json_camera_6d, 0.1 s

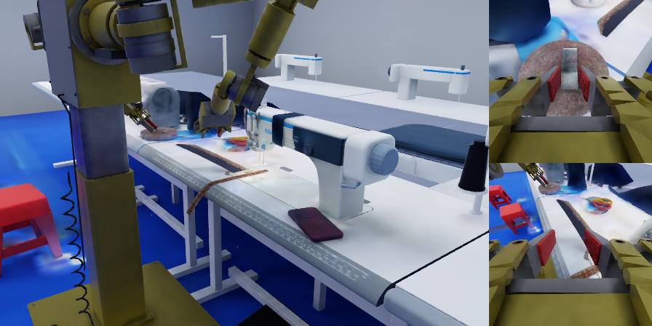R -106 -93 1310, -18 27 94, 98 -6 21, 45. L -408 -157 1843, 73 68 7, -20 32 -93, 28. Camera 476, 0 -95 -32
{"right": {"position": [-0.106, -0.093, 1.310], "rotation": [-0.118, -0.959, 0.256, 0.976, -0.065, 0.206], "gripper": 0.045}, "left": {"position": [-0.408, -0.157, 1.843], "rotation": [0.651, -0.661, -0.372, -0.205, 0.320, -0.925], "gripper": 0.028}}

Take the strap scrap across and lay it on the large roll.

{"right": {"position": [-0.106, -0.094, 1.312], "rotation": [-0.119, -0.959, 0.256, 0.976, -0.066, 0.207], "gripper": 0.046}, "left": {"position": [-0.408, -0.158, 1.843], "rotation": [0.651, -0.662, -0.372, -0.204, 0.320, -0.925], "gripper": 0.042}}
